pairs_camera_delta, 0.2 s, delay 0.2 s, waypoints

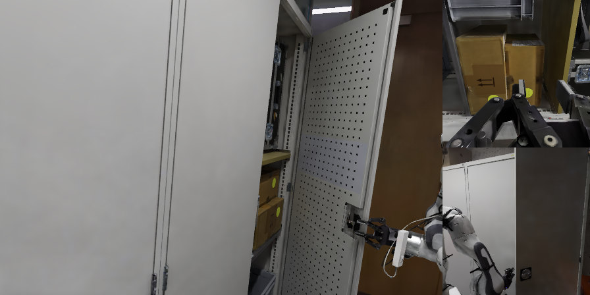R 589 342 1186, -80 -15 58, 12 -99 -9, 42. Camera 658, 9 -99 -11

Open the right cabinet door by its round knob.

position x=+34 y=+4 z=+16 rotation rx=+0.5 ry=-2.3 rz=-2.5 grip=+1
